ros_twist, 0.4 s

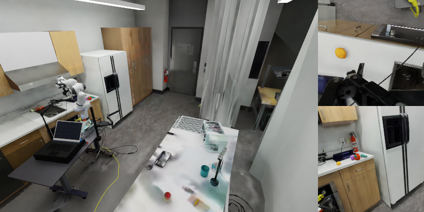R 390 -205 507, 2 -20 -98, 11 97 -20, 88. Camera -1600 1720 1543, 19 -86 -48, -98 -21 0

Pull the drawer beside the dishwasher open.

twist: {linear: {x: 0.130, y: 0.338, z: -0.003}, angular: {x: -0.07, y: -0.05, z: 0.81}}
gripper: {position: 0.088}
